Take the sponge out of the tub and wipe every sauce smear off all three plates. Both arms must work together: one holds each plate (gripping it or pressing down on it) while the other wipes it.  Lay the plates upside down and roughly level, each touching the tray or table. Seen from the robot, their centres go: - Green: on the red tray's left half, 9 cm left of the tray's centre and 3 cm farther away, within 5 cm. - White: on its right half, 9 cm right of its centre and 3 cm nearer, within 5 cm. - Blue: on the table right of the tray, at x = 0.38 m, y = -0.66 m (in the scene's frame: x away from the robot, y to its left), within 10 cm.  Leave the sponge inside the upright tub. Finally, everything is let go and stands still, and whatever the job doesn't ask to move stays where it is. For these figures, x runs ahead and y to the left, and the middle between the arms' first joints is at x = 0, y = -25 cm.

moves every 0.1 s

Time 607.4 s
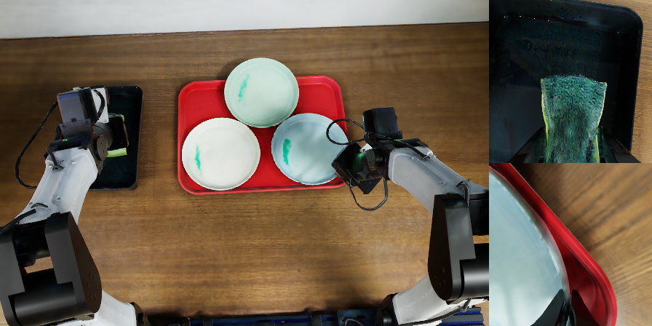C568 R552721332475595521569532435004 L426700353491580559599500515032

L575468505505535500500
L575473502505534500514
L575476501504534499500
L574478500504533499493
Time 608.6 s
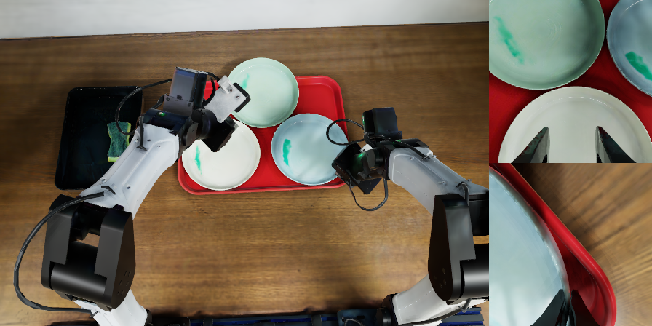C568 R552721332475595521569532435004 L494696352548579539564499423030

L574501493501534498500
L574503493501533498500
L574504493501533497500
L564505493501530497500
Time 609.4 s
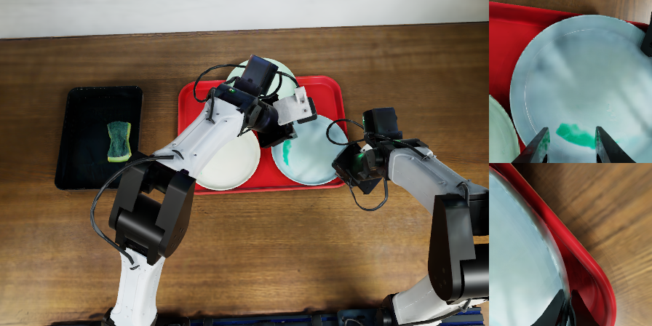C568 R552721332475595521569532435004 L526703350561578511519499402030

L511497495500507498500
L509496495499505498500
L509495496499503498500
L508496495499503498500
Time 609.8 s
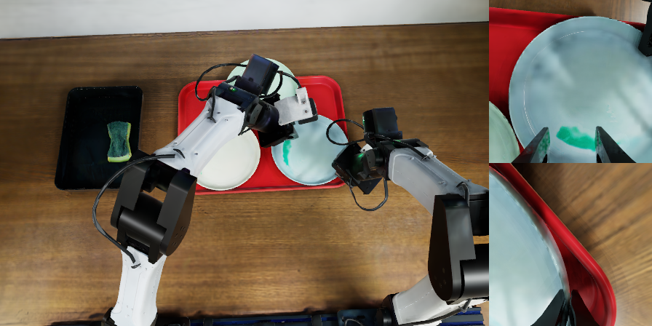C568 R552721332475595521569532435004 L526703350562578510516499401030

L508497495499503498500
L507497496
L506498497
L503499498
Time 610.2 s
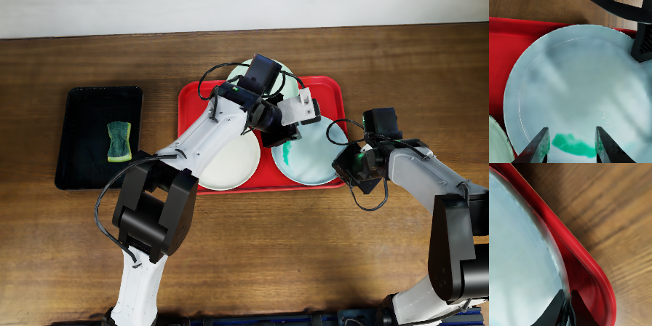C568 R552721332475595521569532435004 L528702349563577508514499401030

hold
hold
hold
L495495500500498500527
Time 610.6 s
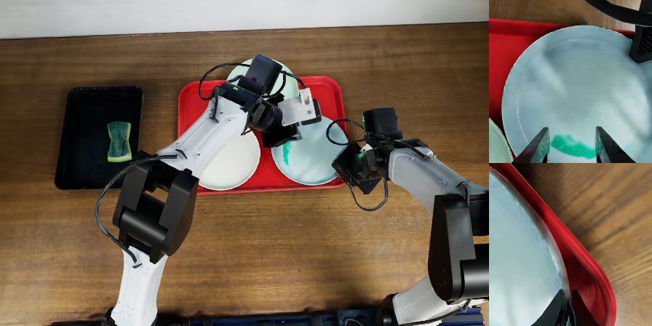C568 R552721332475595521569532435004 L528702349564577507513498401037

L490489500500498500527
L469486501500489500513
L451482502501480500500
L434480503501472500500
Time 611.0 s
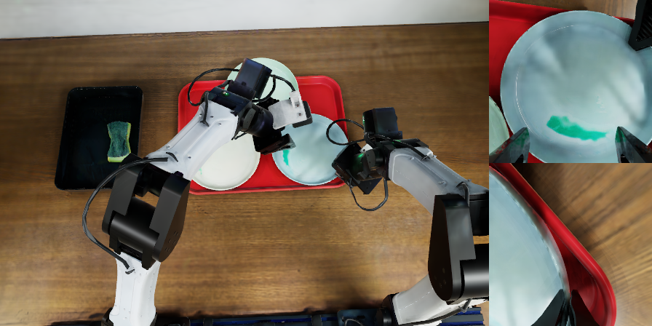C568 R552721332475595521569532435004 L521702347563577511521497402056

L427479506502467500500
L426485504501466501500
L427492501499466501500
L427496500498465502500
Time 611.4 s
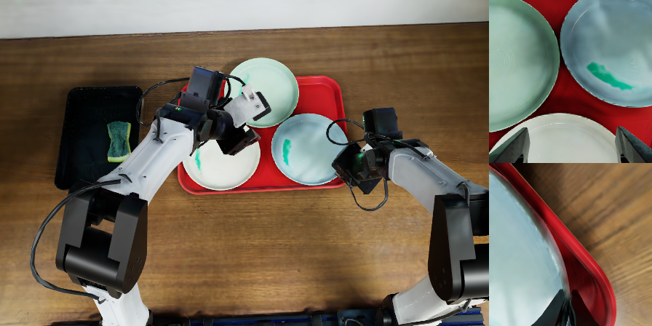C568 R552721332475595521569532435004 L502698349558576529547498412056

L426497500499465501500
L425496500500465501500
L425497500500465501500
L425498499500465501500
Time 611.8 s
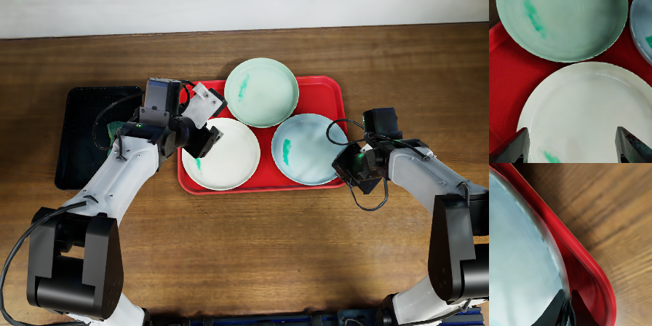C568 R552721332475595521569532435004 L478697350543577547575498434056

L425499498500465501500
L425500497500465501500
L425500496500465502500
L426502496500465502500
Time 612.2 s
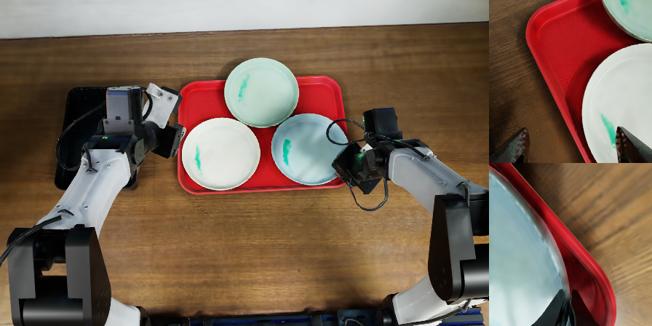C568 R552721332475595521569532435004 L456698351526578557592498461056

L426503495501465502500
L425505494501465501500
L425507492500465501500
L436510492500469501500
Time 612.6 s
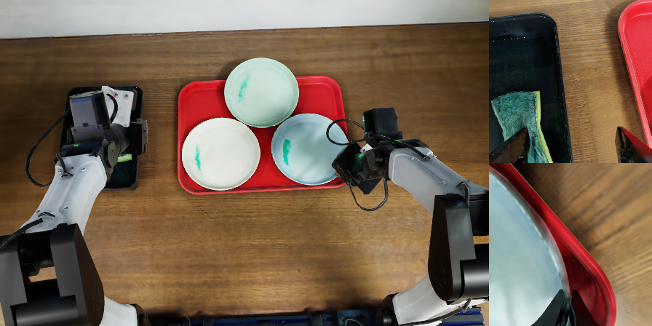C568 R552721332475595521569532435004 L435699353507577564600498492056

L447516491500473502500
L465522489498481501500
L477527487496487501500
L485520488497491501500
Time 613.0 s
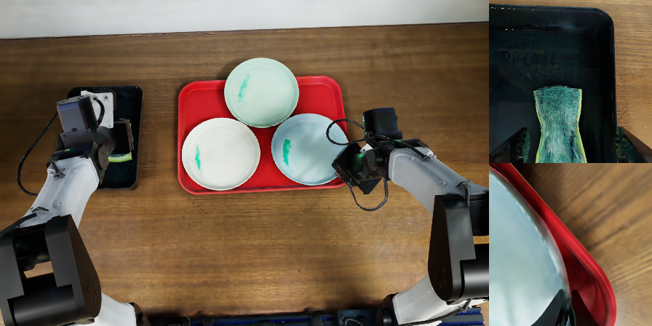C568 R552721332475595521569532435004 L426703353497576565600499506056

L488514489498493501500
L489510490498494501500
L489509490498494501500
L490509490498494501500
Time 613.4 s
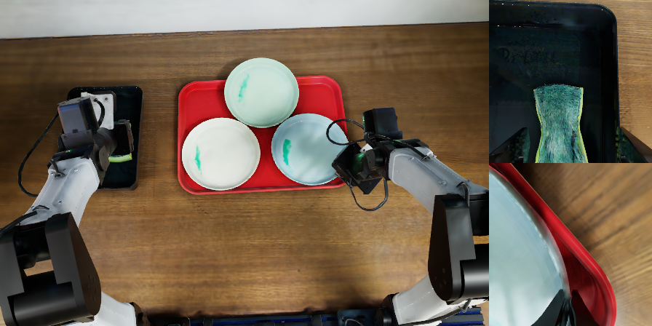C568 R552721332475595521569532435004 L426704353497576564600498507056

L490509490498494501500
L491507492498495501500
L494502495499497501500
L497500498
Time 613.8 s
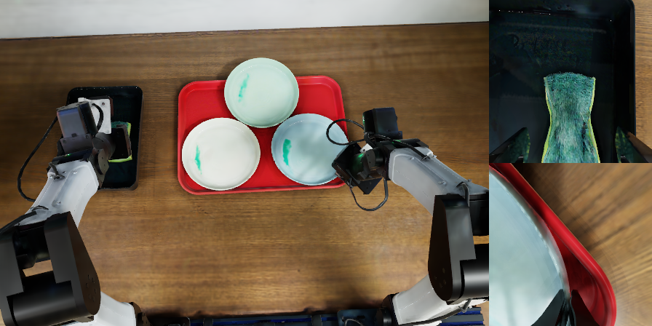C568 R552721332475595521569532435004 L424706351494578563599499511056

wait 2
L500498501
L501498501
L501498501
L500498500
L500498500
L500498500
L500498500
L500498500
L500508503
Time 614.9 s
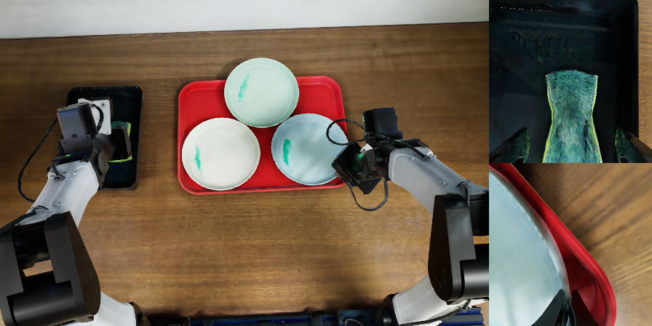C568 R552721332475595521569532435004 L424706351493577563599500511056

L499517506
L499529506
L499542504496500499500
L498543500495500499500
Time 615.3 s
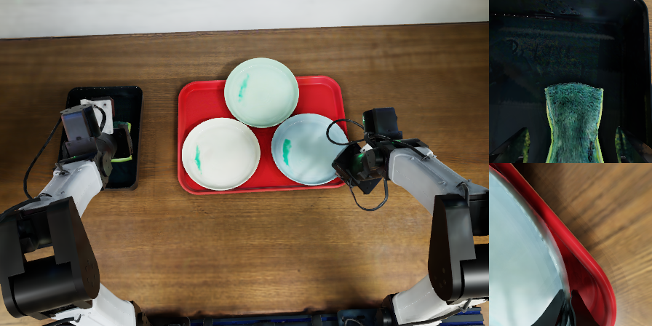C568 R552721332475595521569532435004 L423711354492575566599500512056

L496537499496500499500
L496529499496500499500
L497525499497500499500
L500519498497501499500
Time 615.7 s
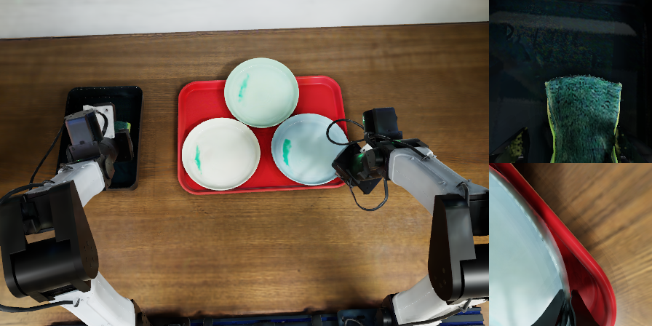C568 R552721332475595521569532435004 L421718355492576565599500513056

L501515497497501499500
L501513496497501499500
L501512497497501499500
L502512497497501499500
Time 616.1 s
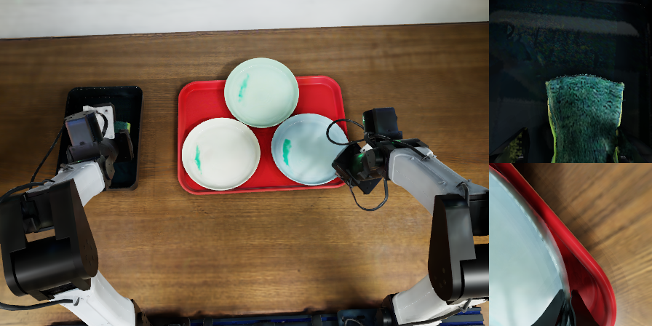C568 R552721332475595521569532435004 L421718354492576565599500513056

L502512497497501499500
L502510497497501499500
L501506499
L501502499
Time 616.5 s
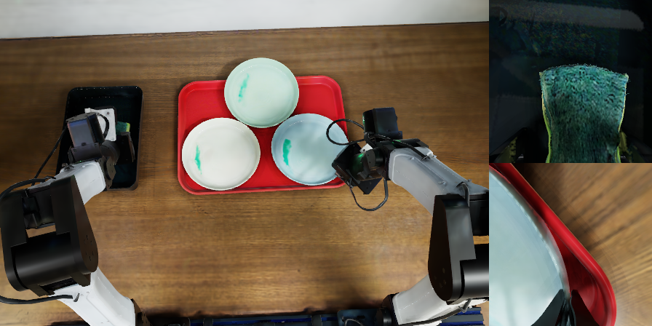C568 R552721332475595521569532435004 L421721354492577563599499513056

hold
hold
hold
L501500500500501500472
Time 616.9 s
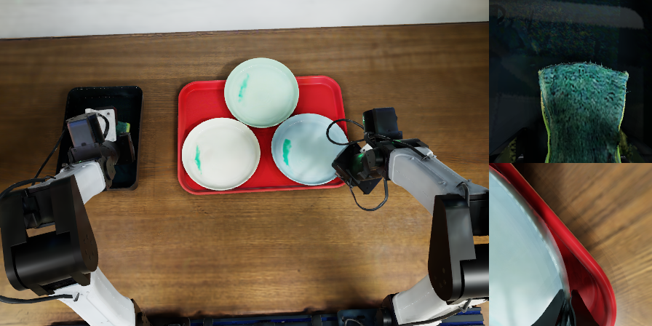C568 R552721332475595521569532435004 L421721354493577563599499513056

L500499501500500500472
L500499501500500500486
L500499501500500500493
L500499501500500500493
L500499501500500500493
L500498502
L500498502
L499498502
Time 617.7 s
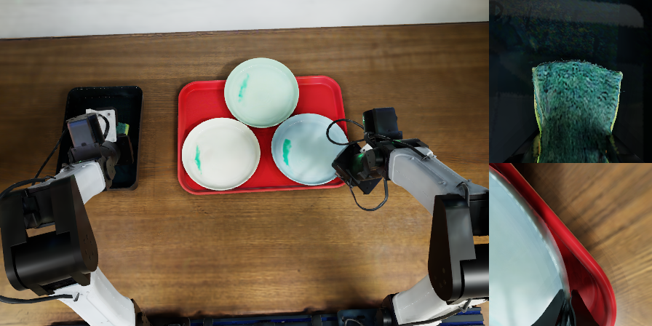C568 R552721332475595521569532435004 L421722353493578562599499512036

L499498502
L499498502
L499498502
L499498502
L499498502
L499498502
L499498502
L500499502
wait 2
L500491501
L500483501501501500490
L505462501502509501490
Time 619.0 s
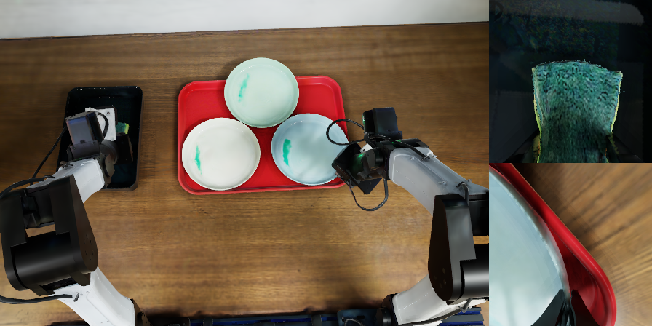C568 R552721332475595521569532435004 L421721353494580560599499511036

L510440501503517501490
L525428505506523501490
L538425511510527501490
L554441508508529501490
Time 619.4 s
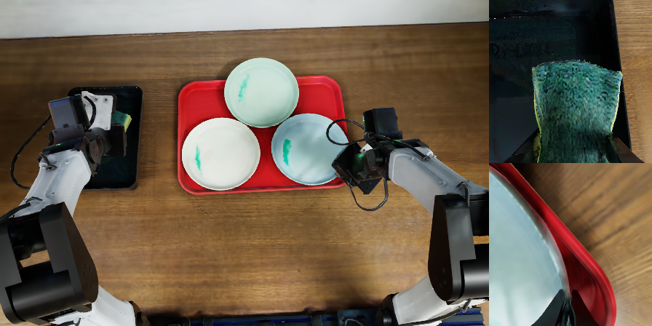C568 R552721332475595521569532435004 L427704352506580559600498492036

L567456504506530500490
L574468502505530500490
L573472500505529500490
L573476499506528499490
